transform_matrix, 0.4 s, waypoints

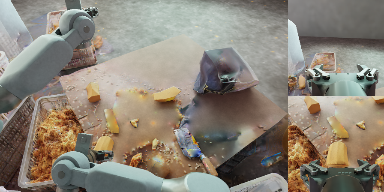R 498 123 97, 57 10 -82, 7 -100 -7, 102. L 907 280 483, 86 41 -29, 43 -90 0, 93. Camera 187 -134 866, 63 13 -76, 20 -98 0
right matrix: 0.822 0.067 0.565 0.498 0.013 -0.995 0.099 0.123 0.569 -0.074 -0.819 0.097; gripper: 0.102
left matrix: 0.262 0.429 0.864 0.907 0.121 -0.903 0.412 0.280 0.958 -0.003 -0.288 0.483; gripper: 0.093

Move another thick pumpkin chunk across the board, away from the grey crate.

right matrix: 0.822 0.067 0.565 0.545 0.015 -0.995 0.096 0.132 0.569 -0.070 -0.819 0.020
left matrix: 0.262 0.430 0.864 0.907 0.121 -0.903 0.412 0.280 0.958 -0.004 -0.288 0.483; gripper: 0.094
